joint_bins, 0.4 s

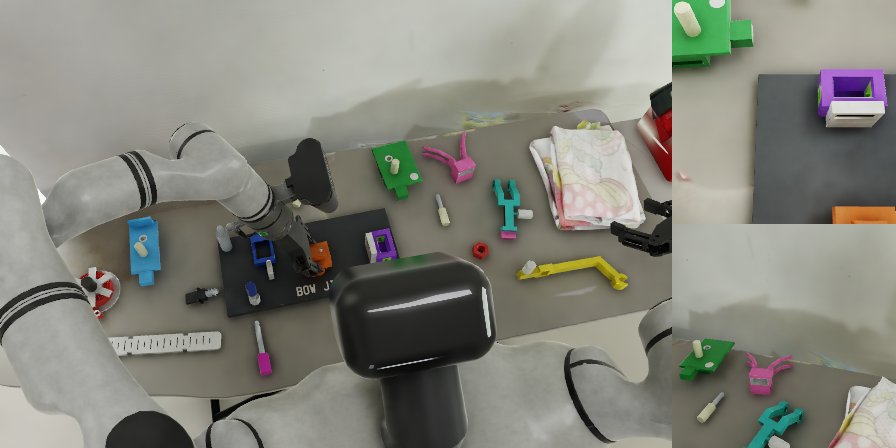R joints -17 103 -20 -99 -92 -108 119, 243 -418 151, 77 31 -55, 37 -93 0, 62. L joints -73 -74 151 87 79 54 -149, 328 46 45, 1 -34 -94, -100 -2 0, 39. Camera -61 85 870, 47 -9 -88, -20 -98 0

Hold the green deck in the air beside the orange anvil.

128 128 128 128 128 128 128 255 128 133 125 131 125 131 129 222
